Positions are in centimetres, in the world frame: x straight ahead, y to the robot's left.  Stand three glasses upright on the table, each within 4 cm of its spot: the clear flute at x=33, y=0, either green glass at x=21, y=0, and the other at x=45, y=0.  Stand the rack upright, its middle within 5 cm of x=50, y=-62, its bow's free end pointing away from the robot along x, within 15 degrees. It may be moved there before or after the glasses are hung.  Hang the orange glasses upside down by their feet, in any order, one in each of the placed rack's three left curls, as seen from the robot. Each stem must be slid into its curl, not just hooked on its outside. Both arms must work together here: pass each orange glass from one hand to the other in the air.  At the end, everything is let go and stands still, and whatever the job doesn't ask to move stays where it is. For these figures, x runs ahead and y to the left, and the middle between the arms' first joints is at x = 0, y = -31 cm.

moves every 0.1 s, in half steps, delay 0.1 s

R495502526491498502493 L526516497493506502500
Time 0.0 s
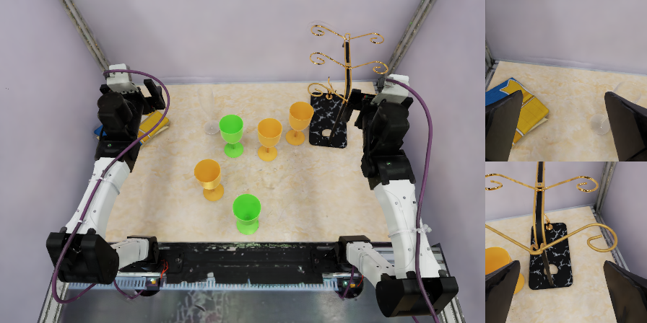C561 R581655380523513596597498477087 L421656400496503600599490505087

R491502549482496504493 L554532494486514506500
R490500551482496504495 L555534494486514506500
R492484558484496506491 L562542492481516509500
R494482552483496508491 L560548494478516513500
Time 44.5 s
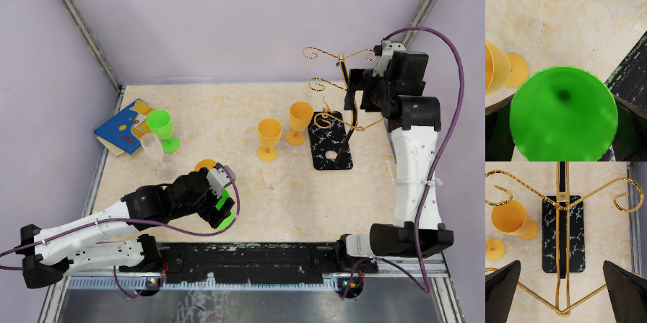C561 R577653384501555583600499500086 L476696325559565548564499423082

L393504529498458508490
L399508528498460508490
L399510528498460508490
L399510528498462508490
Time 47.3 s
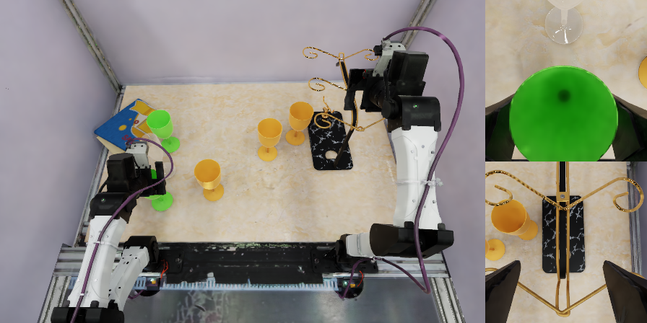C561 R577653384501555583600499500086 L419707348499568573600500501082

hold
hold
hold
hold
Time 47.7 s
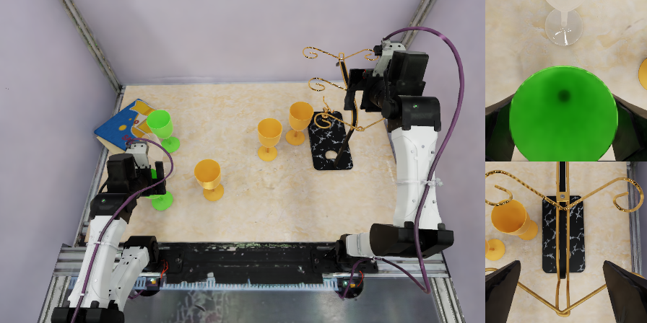C561 R577653384501555583600499500086 L419707348499568573600500501082

hold
hold
hold
L500498500500500500514
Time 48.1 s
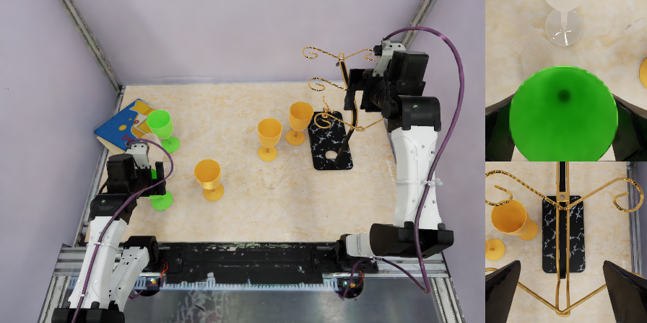C561 R577653384501555583600499500086 L419707348500568574600501500082

L502498501500500500507
L502498501500500500506
hold
hold
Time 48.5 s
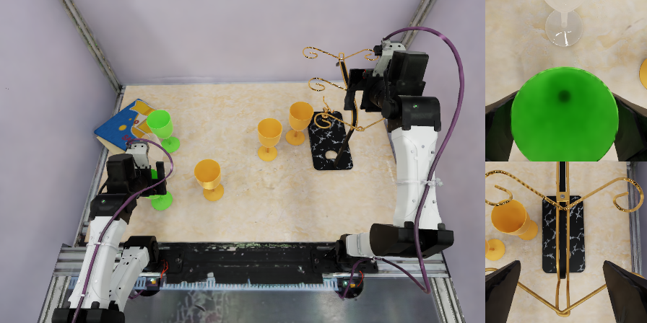C561 R577653384501555583600499500086 L419707348500567574600501500086

hold
L501482482
L500466463
L500448446
L500434438
L511418443496506499500
L522412448492510500500
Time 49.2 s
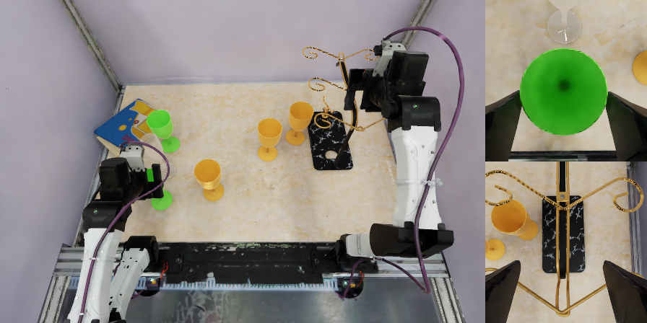C561 R577653384501555583600499500086 L419698343500564577600501500086

L547434473489516501500
L566460495487516501500
L572488511487512501500
L564498524489502503500
